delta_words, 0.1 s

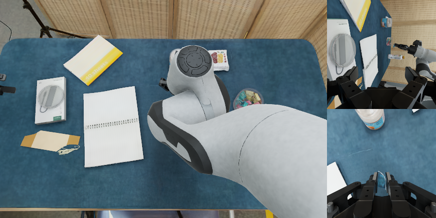R 42 687 336, -5 96 26, 95 13 -29, 14. L -525 666 357, 97 26 0, 26 -97 0, 85. Camera 824, -1 93 37, 100 1 0

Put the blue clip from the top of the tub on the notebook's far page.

R left 36 down 3 away 5 tipnear 2 cw 3 close 14 L right 0 close 1
